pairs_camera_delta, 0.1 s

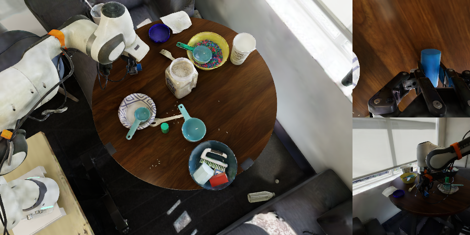R -177 -206 1045, 0 31 95, -18 -93 31, 29. Camera 968, 0 -29 -96

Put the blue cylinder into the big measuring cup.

position x=+28 y=+6 z=-78 rotation rx=+0.6 ry=-0.4 rz=-1.4 grip=-29
